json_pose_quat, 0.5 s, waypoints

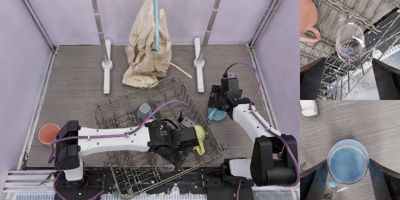R 309 -312 89, 61 -15 -77, -22 -97 1, 73. L 71 -58 148, 28 -22 -93, -63 -78 0, 88. Camera -167 -4 977, 49 1 -87, -1 -100 -2
{"right": {"position": [0.309, -0.312, 0.089], "rotation": [0.044, 0.936, -0.103, 0.333], "gripper": 0.073}, "left": {"position": [0.071, -0.058, 0.148], "rotation": [0.060, 0.928, -0.326, 0.171], "gripper": 0.088}}

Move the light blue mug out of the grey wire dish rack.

{"right": {"position": [0.324, -0.314, 0.107], "rotation": [0.053, 0.919, -0.118, 0.373], "gripper": 0.032}, "left": {"position": [0.070, -0.055, 0.147], "rotation": [0.055, 0.925, -0.332, 0.173], "gripper": 0.089}}
